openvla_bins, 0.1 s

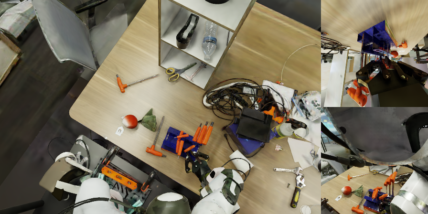R 143 227 1221, -44 -60 67, -86 50 -12, 13. Camera 1345, 1 -26 -97

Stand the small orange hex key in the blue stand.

128 128 130 128 128 128 1
